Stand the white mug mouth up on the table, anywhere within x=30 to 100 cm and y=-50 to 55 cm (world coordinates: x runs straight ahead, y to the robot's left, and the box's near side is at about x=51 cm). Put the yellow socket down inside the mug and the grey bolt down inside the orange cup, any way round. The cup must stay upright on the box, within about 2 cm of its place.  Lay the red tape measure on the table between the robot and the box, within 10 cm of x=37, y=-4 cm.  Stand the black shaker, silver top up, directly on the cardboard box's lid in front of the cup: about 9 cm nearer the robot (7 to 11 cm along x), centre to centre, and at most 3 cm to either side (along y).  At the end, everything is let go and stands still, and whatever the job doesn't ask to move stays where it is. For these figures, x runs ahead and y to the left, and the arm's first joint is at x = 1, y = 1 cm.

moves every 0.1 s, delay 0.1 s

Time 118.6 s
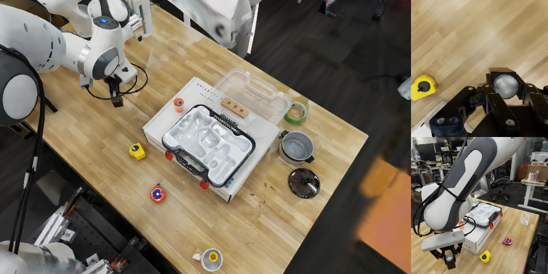C563 R413719400479598495482501598037e406582311

R530486485501495500490
R531486484501494500490
R535486481501493501490
R528488486501494501490
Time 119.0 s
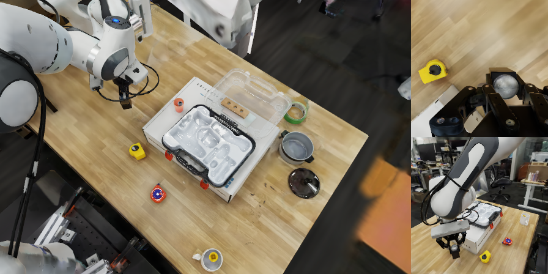C563 R423716395480598494480501598037e409579308

R530488484502494501490
R532488483502494500490
R536488479502493500490
R528490484501494500490
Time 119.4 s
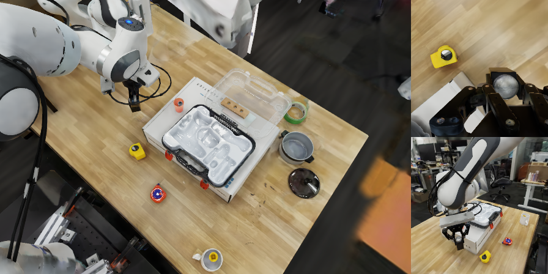C563 R433713390479598494477501597037e412577305

R529490482501494500490
R530490481501493500490
R535489478501493500490
R527491484502494501490
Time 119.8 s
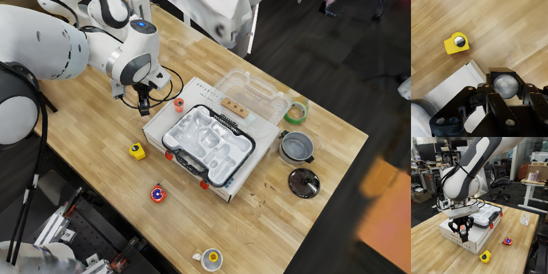C563 R443711384480598493473502596037e415576302

R530491483502494501490
R530492482502493500490
R530493483501493500490
R526498485501494500490
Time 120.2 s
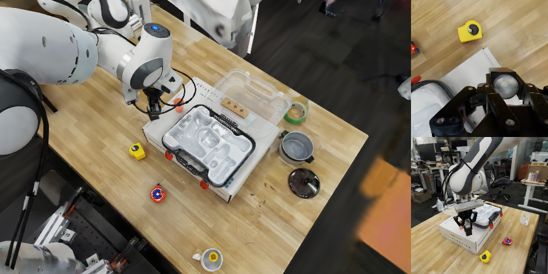C563 R452709378480598492470501595037e417575299

R521504488501494500490
R513504494502495500490
R507510499502496500490
R504513503502496500490
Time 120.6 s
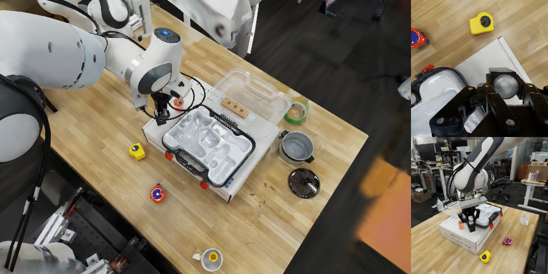C563 R458709373480598491468502595037e419574298

R504516505502496500490
R505517507502497500490
R506517508503497499490
R507517510503497499490
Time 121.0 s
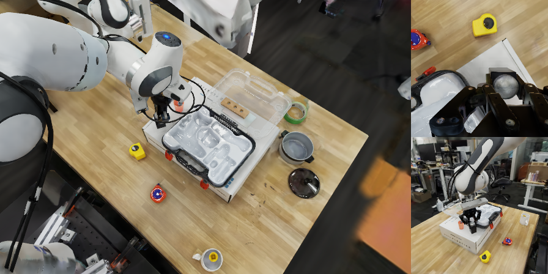C563 R457712372479597490467503594037e420575298

R508516510504497499490
R508516511504497499490
R508513511504497499490
R508510511504498499490
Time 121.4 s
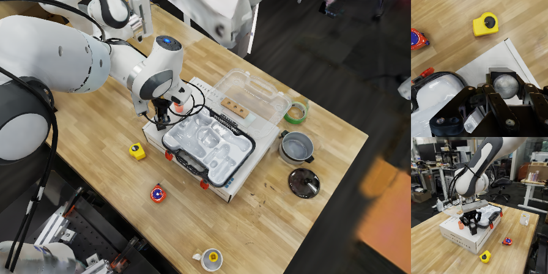C563 R457715371479597490467503594037e420576299

R508508512504498499490
R508506512504498499490
R508506512504498499490
R507506512504498499490
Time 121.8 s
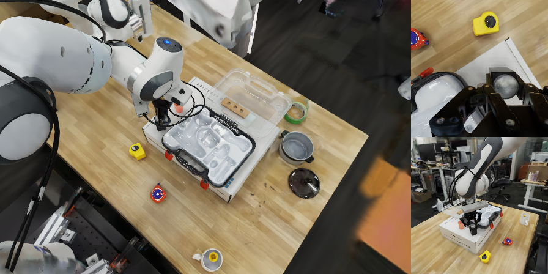C563 R457716372479597490467502594037e421577299

R506505510503498499490
R504504509
R502502507
R500502505
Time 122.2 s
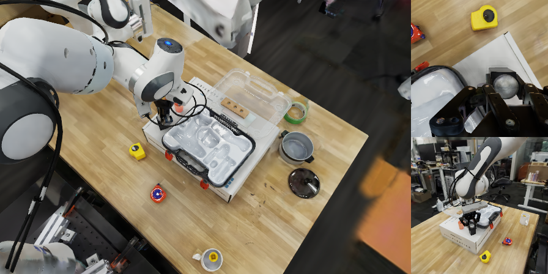C563 R459717373480598492465501594037e421578300

R499502503
R499501501
hold
hold
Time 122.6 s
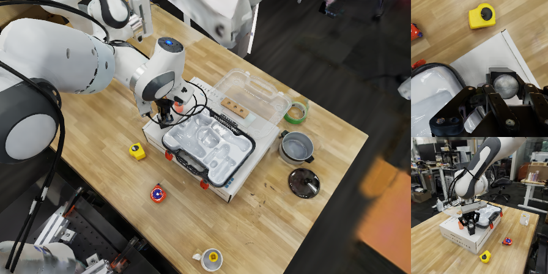C563 R459717374480598493465500594037e422578300

R499501499
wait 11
R499501499500500500518
R499501499500500500518
R499501499500500500518
R500499499500500500511
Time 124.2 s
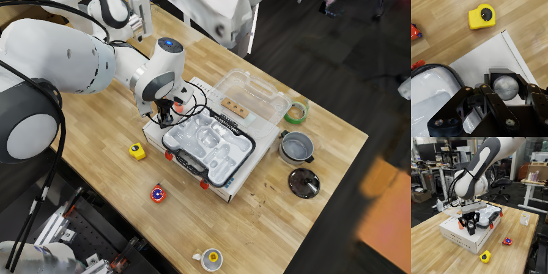C563 R459718374480598492465500594047e422579300

R503496500
R504493501
R503493501
R502493500
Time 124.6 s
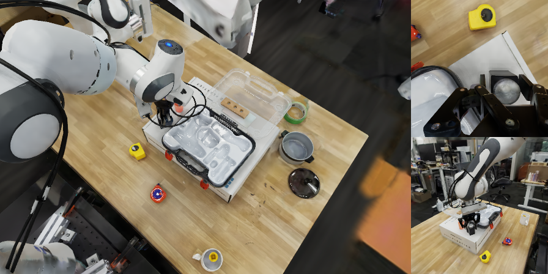C563 R459719374480598492465500594054e422579301

R501494500
R500496499
R500498498
R499499497
